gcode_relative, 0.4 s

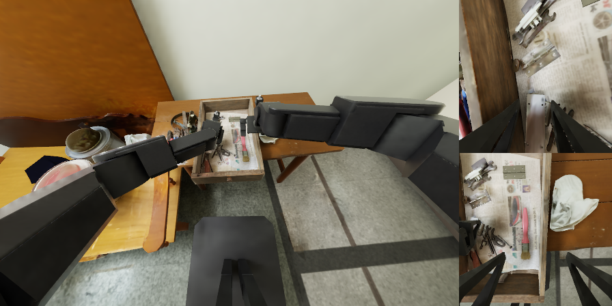R 567 -86 148, 34 2 -94, 4 -100 0, 99. L 618 119 45, 41 15 -90, -16 -96 -23, 48. Base. Camera 214 27 574, 51 0 -86, -1 -100 -1

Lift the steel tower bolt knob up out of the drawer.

T2 G91 G1 X7.7 Y1.4 Z-4.8 A-0.1 B-0.6 C0.3 S48.2
